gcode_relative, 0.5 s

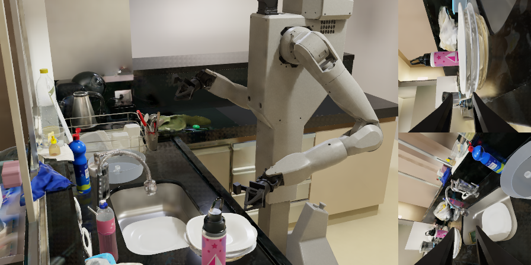R 460 -165 502, 82 52 -25, 5 -50 -86, 27. L 361 443 234, 78 62 -12, -9 -7 -99, 25. Base. Camera 947 1695 1025, -29 -89 -34, -95 31 0

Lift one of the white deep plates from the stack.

T1 G91 G1 X0.0 Y0.0 Z0.0 A0.0 B0.0 C0.0 S27.2
T2 G91 G1 X9.5 Y10.0 Z-1.6 A0.3 B0.3 C-0.1 S25.5
